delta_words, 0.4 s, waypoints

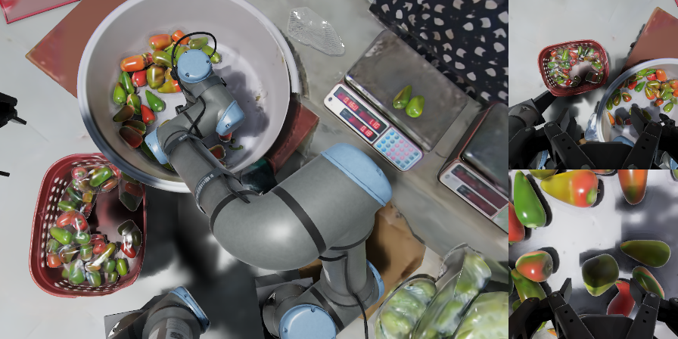R -66 1051 363, 0 100 0, 88 0 47, 83. L -365 640 148, 1 100 3, 20 -3 98, 88. Camera 1290, 9 98 18, 100 -9 0

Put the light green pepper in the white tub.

R right 2 up 13 away 2 tipaway 0 open 4 L right 0 tipaway 0 close 1
